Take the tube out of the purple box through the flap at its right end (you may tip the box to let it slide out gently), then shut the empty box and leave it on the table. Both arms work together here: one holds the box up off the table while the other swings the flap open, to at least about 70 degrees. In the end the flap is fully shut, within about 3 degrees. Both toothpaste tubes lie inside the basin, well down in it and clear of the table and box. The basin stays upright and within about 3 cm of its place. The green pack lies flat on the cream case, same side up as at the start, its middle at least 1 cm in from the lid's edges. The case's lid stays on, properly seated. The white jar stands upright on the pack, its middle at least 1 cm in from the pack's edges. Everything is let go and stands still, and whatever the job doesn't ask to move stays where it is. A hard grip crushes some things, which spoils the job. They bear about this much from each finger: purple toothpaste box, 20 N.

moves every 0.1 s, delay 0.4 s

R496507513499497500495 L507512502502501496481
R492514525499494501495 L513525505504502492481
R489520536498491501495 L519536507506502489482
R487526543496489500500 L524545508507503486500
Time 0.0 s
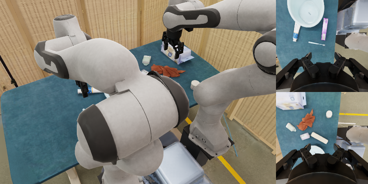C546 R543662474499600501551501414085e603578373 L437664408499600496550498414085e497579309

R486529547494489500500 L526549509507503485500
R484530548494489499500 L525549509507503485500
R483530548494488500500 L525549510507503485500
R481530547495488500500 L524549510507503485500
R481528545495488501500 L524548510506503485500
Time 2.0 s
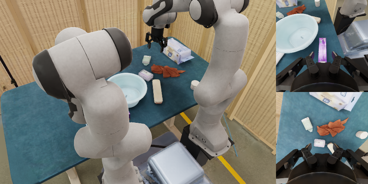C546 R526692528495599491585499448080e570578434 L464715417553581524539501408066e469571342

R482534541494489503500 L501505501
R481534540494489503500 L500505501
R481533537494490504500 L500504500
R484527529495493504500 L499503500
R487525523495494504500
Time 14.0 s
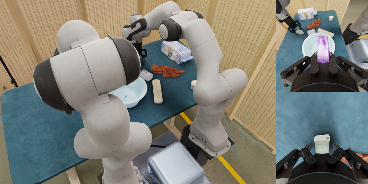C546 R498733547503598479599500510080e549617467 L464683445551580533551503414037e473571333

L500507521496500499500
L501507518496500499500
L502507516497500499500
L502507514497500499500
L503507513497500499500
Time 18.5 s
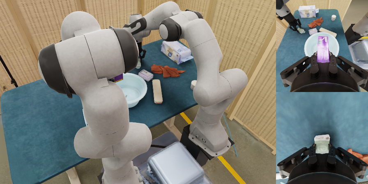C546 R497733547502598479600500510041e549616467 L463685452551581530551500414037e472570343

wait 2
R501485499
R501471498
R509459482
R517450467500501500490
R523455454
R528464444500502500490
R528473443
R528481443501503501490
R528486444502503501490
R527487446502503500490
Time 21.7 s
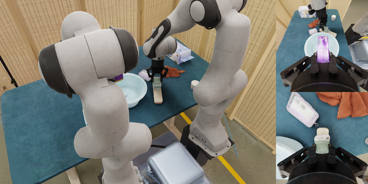C546 R529722486501597477600500503041e570576430 L463685453551581530551500414037e472570343

R498514497
R498512497
R498509497
R498506498
R498504498
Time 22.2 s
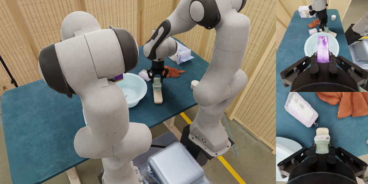C546 R529724485500597478600500502041e569577430 L463685453551581530551500414037e472570343

R498503499
R498503499
R498503498
R499502498
R500501498
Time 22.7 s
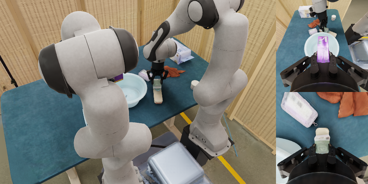C546 R529726485500597477600500502041e568577432 L463685453551581530551500414037e472570343

hold
hold
hold
hold
R499499500500500500528
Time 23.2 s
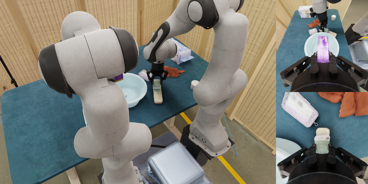C546 R529727485500598479600501502041e568577432 L463685453551581530551500414037e472570343

R499499500500500500528
R500500500500500500528
R500500500500500500517
hold
hold
hold
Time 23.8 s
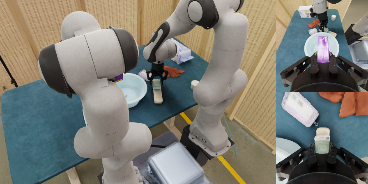C546 R528727485500598479600501502058e568577432 L463685453551581530551500414037e472570343

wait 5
R501488503
R500476505
R497466505495506503488
R493457503490511506488
R488455499485514509488
R486457497484515510500
R484462495483515511500
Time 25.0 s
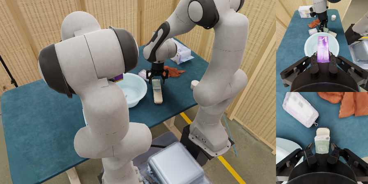C546 R528725485499598479600501501068e569577431 L463685453551581530551500414037e472570343

R483466493483516511500
R481469491483516511500
R480470490482516511500
R479471488482515511500
R478471488482516511500
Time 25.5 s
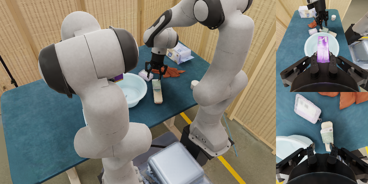C546 R523714484485593466598510483056e572575427 L463685453551581530551500414037e472570343

R477472488482516511500
R477473488482516510500
R477473487482517510500
R477474487481517509500
R477476485481517509500
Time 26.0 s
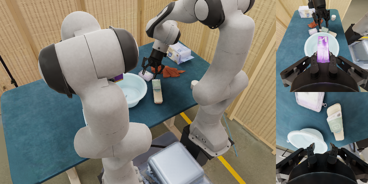C546 R513704478460578452588519457056e574575427 L463685452551581530551500414037e472570343

R478479483481517509500
R478481482480517510500
R478482481480517510500
R477483480480517510500
R476484480480516510500
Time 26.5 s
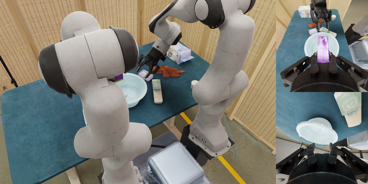C546 R502697474439560449574520435056e574575427 L463685452551581530551500414037e472570343

R475486480481515509500
R476488481482513508500
R480490484484510507500
R483493486487507506500
R485495488490505504500
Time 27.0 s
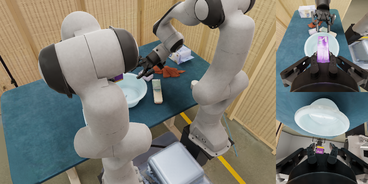C546 R493692469420539455554514417056e574575427 L463685452551581530551500414037e472570343

R486496490492503504500
R487496490493502503500
R487497490493501503500
R488497491493501503500
R488497491493501503500
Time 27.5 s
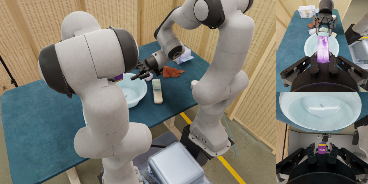C546 R487690466412528462541506409056e573575427 L463685452551581530551500414037e472570343

R490497492494501503500
R493497492495500503500
R495496493496499502500
R496496494497498502500
R496495495497498502500
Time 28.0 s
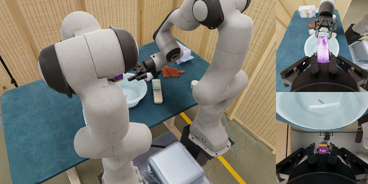C546 R483690464410524465537503407056e572575428 L463685452551581530551500414037e472570343

R496495495497498502500
R497496496497499502500
R498498498
hold
R500500502
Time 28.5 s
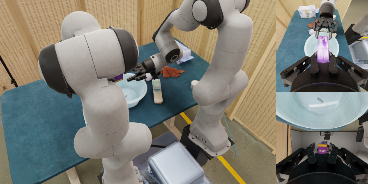C546 R482690463409523465537502407056e571575428 L463685452551581530551500414037e472570343

R500499503
R500499503
R500499503
hold
hold
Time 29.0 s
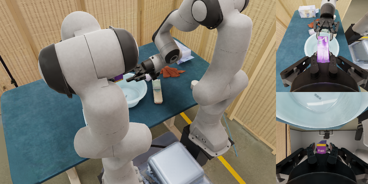C546 R481690461409521463538500407056e571576429 L463685453551581530551500414037e472570343

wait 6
R493502497
R487502494
R481503492
R479504491
R483505493
R486506493
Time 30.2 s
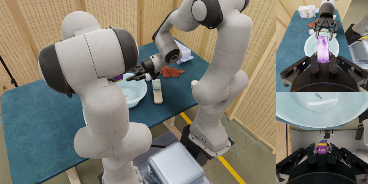C546 R481689462409520464537500407056e571576429 L463685453551581530551500414037e472570343

R488507494502499498500
R492507496502500498500
R496506495502500498500
R500505494502500498500
R501505493502500498500
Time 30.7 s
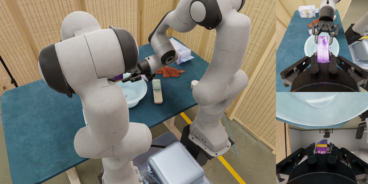C546 R475689460409518463537499407056e569576430 L463685453551581530551500414037e472570343

R503505491503500498500
R505505489503500498500
R506505488503500498500
R506504489503501498500
R505503491503501498500
R505503492503501498500
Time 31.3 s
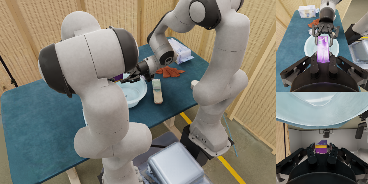C546 R473689458409518462538499408056e568577430 L463685453551581530551500414037e472570343

R505502493504500498500
R505502493504500498500
R504501494504500499500
R504499494
R504498494
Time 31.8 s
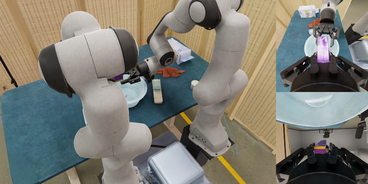C546 R474690457409518462538498407056e568577430 L463685453551581530551500414037e472570343

R504498495
R503497495 L499499502
R501497496 L498499502
R500497497 L497499502
R500498497 L496499502
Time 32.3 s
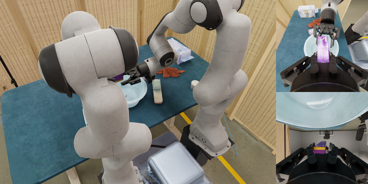C546 R474691456409521464537500407056e568576428 L463685452551581529550499414037e472570343

R500498497 L496499502
R500498497 L496499502
R500498497 L496499502
R500498497 L496499502
R500498497 L496499502
R500498497 L496499502
R500498497 L496499502
R500498497 L496499502
R505498498 L497499502
R510498500 L497499502
R518497505 L497499502
R526496509 L496499502
R528494510 L497499502
R528493510 L497499502
R525491509 L497499502
R523490507498498498500 L498499501
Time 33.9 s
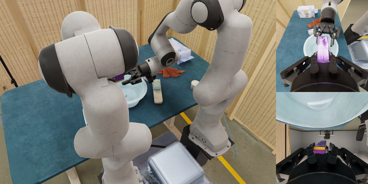C546 R476690457409521465536501407056e569575427 L464685452551581529550499413037e472570343

R522489505498498498500 L498499501
R521488504497498497500
R519486503497498497500
R517485502496498497500
R514484500496498497500
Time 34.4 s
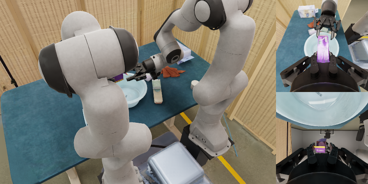C546 R482686461408519466536503407056e573574425 L463685452551581529551500414037e472570343

R512484499497497497500
R508483496497497497500
R504483494497497497500
R501483492497497497500
R497484489497497496500
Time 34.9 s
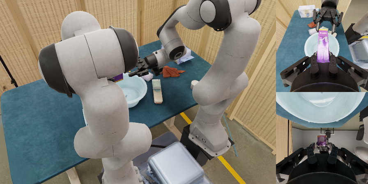C546 R485680463408519466535504406056e576572420 L463685453550581530551500414037e472570343

R496490494497497496500
R495496498497497496500 L502500499
R496502502497498496500 L502500499
R496506504497498495500 L502500500
R494506507497498495500 L502500499
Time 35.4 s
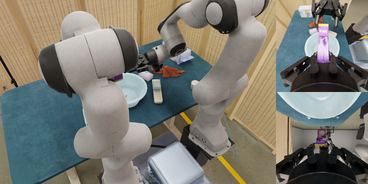C546 R484672462408518466535504407056e579571414 L462685453550581530551500414037e472570343

R493506509497498495500 L502500500
R492506512497498496500 L503500500
R492507512497498496500 L503500499
R493508512497498496500 L503500499
R493508511497498495500 L504501499
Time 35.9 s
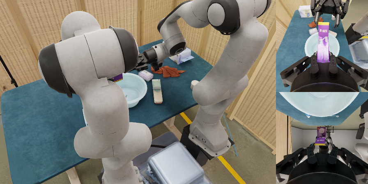C546 R483671462408518465536504407056e580571412 L462685453550581530551500414037e472570343

R493508511497498495500 L504501499
R493508511497498495500 L504501499
R494509511497498496500 L504501499
R494509511498498496500 L504501499
R496509511499499497500 L504501499
R498507512 L504501499
R500504510 L504501499
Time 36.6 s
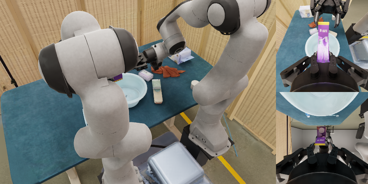C546 R482670462408518465536503407056e579571412 L462685453550581530551501414037e472570343

R502500507 L504501499
R503498504 L503501498
R503497501 L502501498
R502497499 L501501498
R502497497 L501501498
